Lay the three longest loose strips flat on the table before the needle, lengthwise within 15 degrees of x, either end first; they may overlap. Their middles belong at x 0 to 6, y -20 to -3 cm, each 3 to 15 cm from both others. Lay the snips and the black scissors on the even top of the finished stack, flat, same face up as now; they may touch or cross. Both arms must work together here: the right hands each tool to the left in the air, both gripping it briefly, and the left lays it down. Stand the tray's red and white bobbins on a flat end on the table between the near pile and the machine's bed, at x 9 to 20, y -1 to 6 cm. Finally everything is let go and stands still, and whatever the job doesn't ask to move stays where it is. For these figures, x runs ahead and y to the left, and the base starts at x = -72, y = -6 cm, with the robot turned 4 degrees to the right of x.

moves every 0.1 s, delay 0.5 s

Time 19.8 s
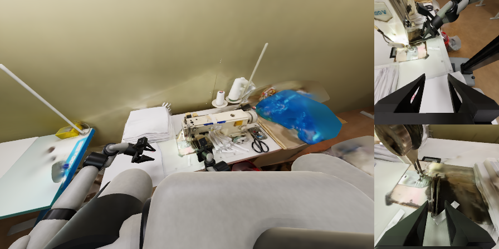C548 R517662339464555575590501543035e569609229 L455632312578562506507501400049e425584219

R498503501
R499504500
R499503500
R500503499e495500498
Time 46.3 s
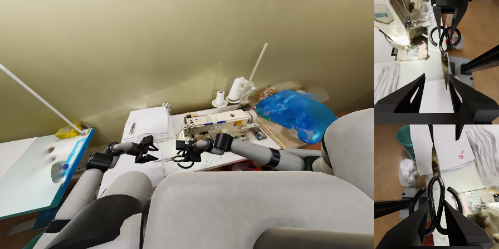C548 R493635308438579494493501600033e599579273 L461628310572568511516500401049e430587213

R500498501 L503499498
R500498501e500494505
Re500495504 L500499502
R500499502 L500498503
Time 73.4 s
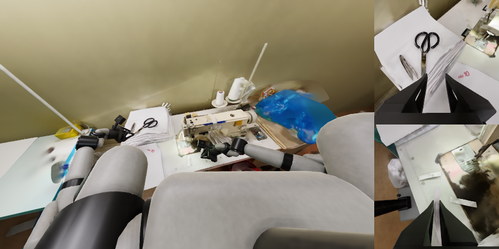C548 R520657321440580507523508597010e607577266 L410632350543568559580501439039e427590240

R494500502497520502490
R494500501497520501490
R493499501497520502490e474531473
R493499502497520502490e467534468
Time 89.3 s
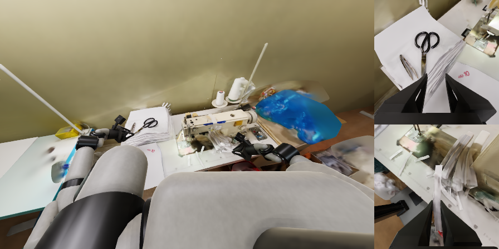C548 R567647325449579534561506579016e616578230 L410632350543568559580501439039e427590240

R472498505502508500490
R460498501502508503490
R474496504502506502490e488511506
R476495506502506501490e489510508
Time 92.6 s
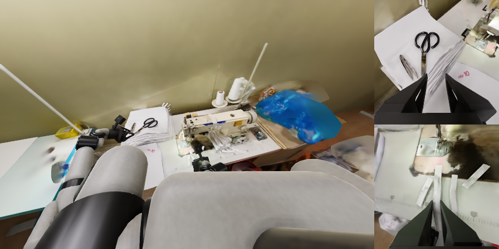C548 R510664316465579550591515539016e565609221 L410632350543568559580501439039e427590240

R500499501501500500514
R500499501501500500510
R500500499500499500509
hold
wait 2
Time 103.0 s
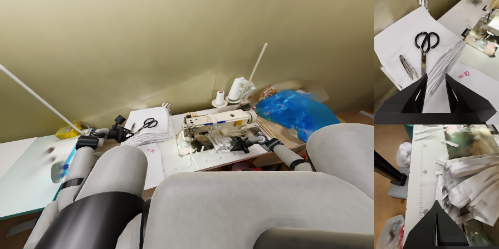C548 R573665334431571490484498599000e604587262 L410632350543568559580501439039e427590240

R498490492499502499500
R495481497499504498500
R488478503501507498500e519480488
R484481505501510497500e517480490
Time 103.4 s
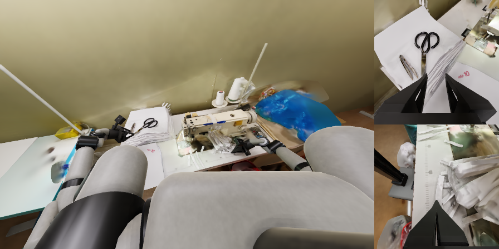C548 R573665331431571490484498599000e606586258 L410632350543568559580501439039e427590240

R489488504501506498500
R496496500
hold
R500498502
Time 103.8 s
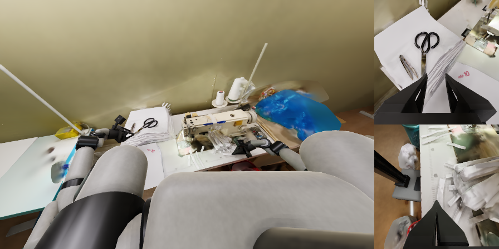C548 R572662328432573492489501599000e610583254 L410632350543568559580501439039e427590240

R500498502
R500497502
R500498502
R500498501
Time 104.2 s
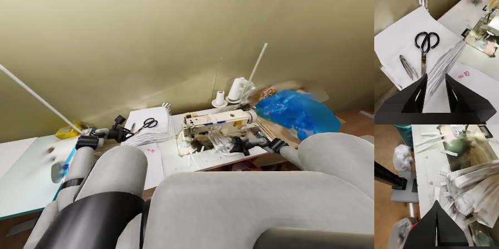C548 R568658329433574497495500600000e614579252 L410632350543568559580501439039e427590240

hold
R499503501500501500527
R498507501500501500527
R497511500500500500520
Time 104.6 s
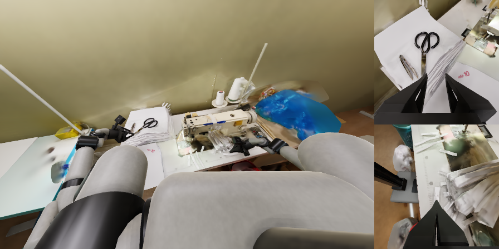C548 R568658329433574497496500600000e614579251 L410632350543568559580501439039e427590240

R496512499
R496509499
R497505501
R498505501
R498507500
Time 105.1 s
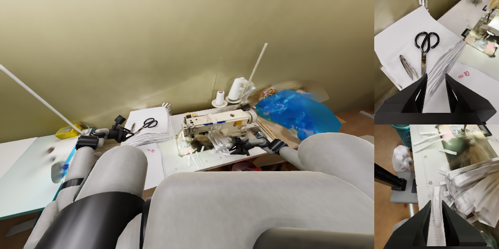C548 R568660329433574498497501600024e613580252 L410632350543568559580501439039e427590240

R497506499
R498503500
R498502500
R499502500
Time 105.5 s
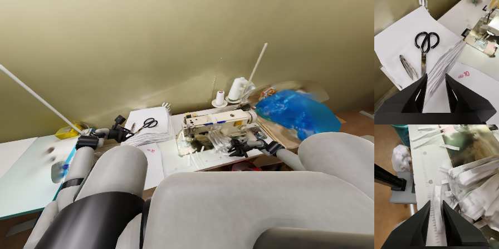C548 R567664329433574498498501600026e611582252 L410632350543568559580501439039e427590240

R499503499
R499503498
R499502498
R499502499
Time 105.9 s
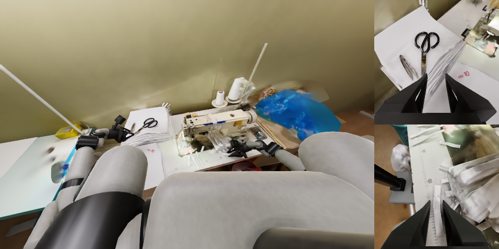C548 R567666329433574498498501600026e610584252 L410632350543568559580501439039e427590240

R499502499
R499502498
R499501498
hold
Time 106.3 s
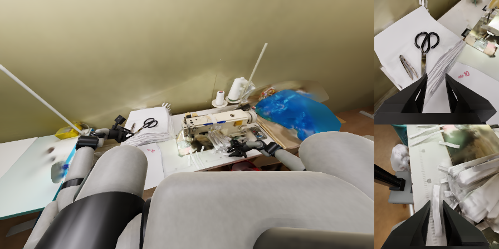C548 R567666329433574498497500600026e610584253 L410632350543568559580501439039e427590240

R499500499500500500473
R499499499500500500473
R499499498500500500488
R500499498500500500488
R499499499500500500488
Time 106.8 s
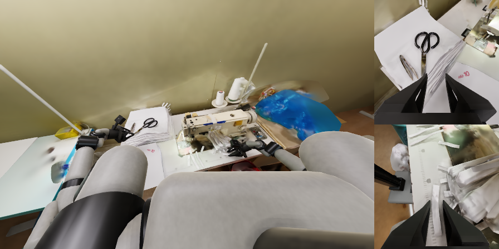C548 R567666330433574498497500600026e610584253 L410632350543568559580501439039e427590240

hold
hold
R501495499
R502490500
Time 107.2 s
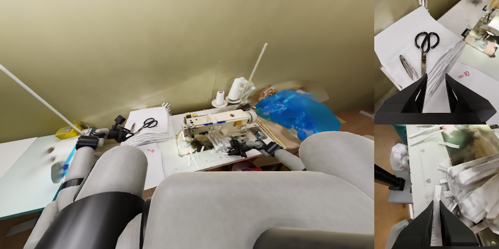C548 R567666330433574498497500600012e610584253 L410632350543568559580501439039e427590240

R499481501500502500490
R496475502500504500490
R484481498500510500490
R475490495500515500490
R480496493500509501490
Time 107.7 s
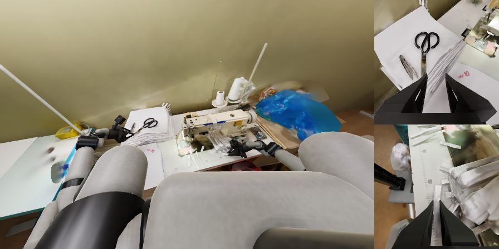C548 R566665329433574498496500600012e611583252 L410632350543568559580501439039e427590240

R479499492499510501490
R475499495499516499490
R473495495500511501490
R478498495500512502490
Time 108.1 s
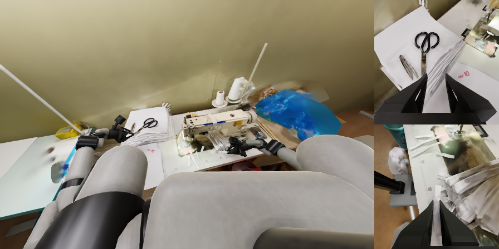C548 R562658329434575505507500600012e615579249 L410632350543568559580501439039e427590240

R483499501500518500490
R478496500500520501490
R480496500500520502490
R483498500499519501490
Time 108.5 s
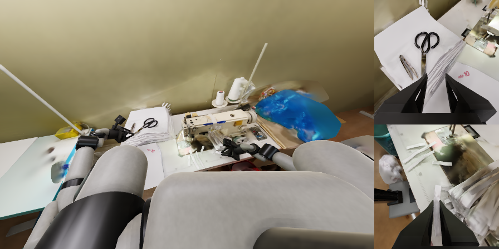C548 R551658325435575515523500597012e615579244 L410632350543568559580501439039e427590240

R483498500499519501490
R481496502500520502490e481518491
R482496501500520502490e478518491
R484496502500519501490
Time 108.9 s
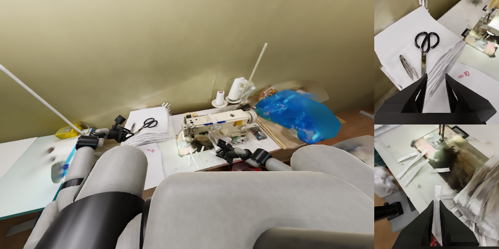C548 R545658325442575531546499589012e611585239 L410632350543568559580501439039e427590240

R483495504501520501490
R482497501500520502490
R483497502500520502490
R487500503500517501490
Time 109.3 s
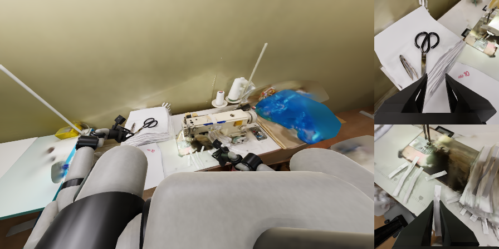C548 R538658325453575546569500572012e603592234 L410632350543568559580501439039e427590240

R489504503500514501490
R497510501500508499490e468509488
R498511500e475506488
R499510500
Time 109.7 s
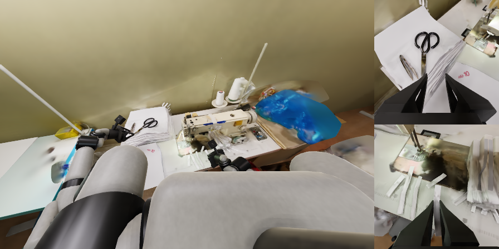C548 R532658325467575558587500550012e590601228 L410632350543568559580501439039e427590240

R502508502
R503505504500501500490
R502505504e487502495
R502506504e486502494
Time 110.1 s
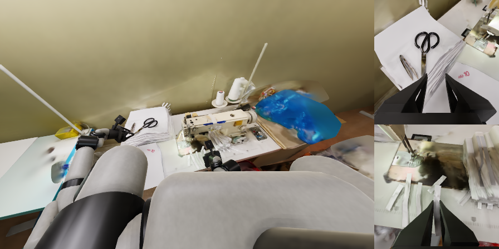C548 R528660325476574563593500536012e578606224 L410632350543568559580501439039e427590240

R501505502
R502502501
R503499503
R502498504
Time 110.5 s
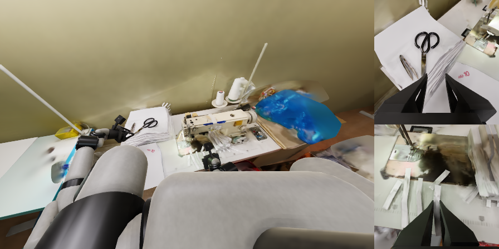C548 R528663324476575562593500536012e574607222 L410632350543568559580501439039e427590240

R502499504
R502498504
R502499503
hold
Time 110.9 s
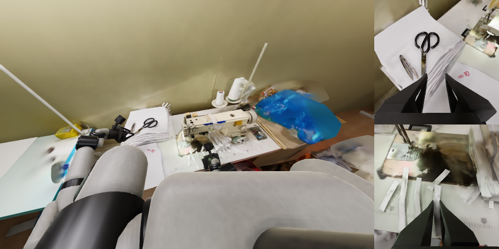C548 R527665324476575562594501535012e571608221 L410632350543568559580501439039e427590240

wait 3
R500500500500500500514
R500500500500500500511
R500500500500500500509
R500499500
hold
hold
